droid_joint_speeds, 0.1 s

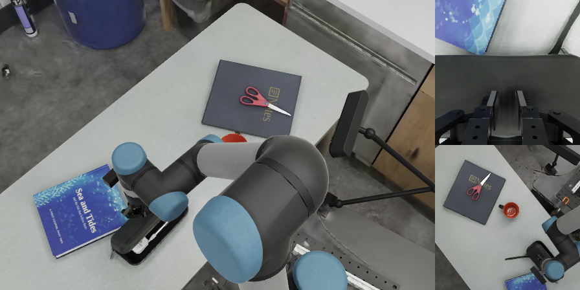R joints -194 -75 126 -141 -90 -6, 476 17 117, 0 0 -100, -15 -99 0, 18. Camera 51 342 1304, 26 -43 -86, -85 -52 0

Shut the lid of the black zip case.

[0.00, 0.00, 0.08, -0.08, 0.00, 0.00, 0.79]
